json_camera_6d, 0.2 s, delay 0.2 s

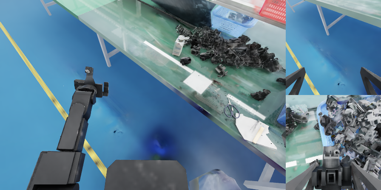R 730 -62 476, 46 19 87, 53 72 -44, 59. L -239 -60 640, -8 -44 90, 99 8 13, 99. Base. Camera 617, 0 -52 -85
{"right": {"position": [0.730, -0.062, 0.476], "rotation": [0.709, -0.665, -0.234, 0.531, 0.722, -0.443], "gripper": 0.059}, "left": {"position": [-0.239, -0.060, 0.640], "rotation": [0.130, -0.895, -0.426, 0.988, 0.081, 0.132], "gripper": 0.099}, "base": [0.000, 0.000, 0.000]}

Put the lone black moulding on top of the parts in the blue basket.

{"right": {"position": [0.785, -0.049, 0.476], "rotation": [0.721, -0.668, -0.187, 0.548, 0.713, -0.437], "gripper": 0.049}, "left": {"position": [-0.239, -0.060, 0.639], "rotation": [0.130, -0.895, -0.427, 0.988, 0.081, 0.132], "gripper": 0.099}, "base": [0.000, 0.000, -0.001]}
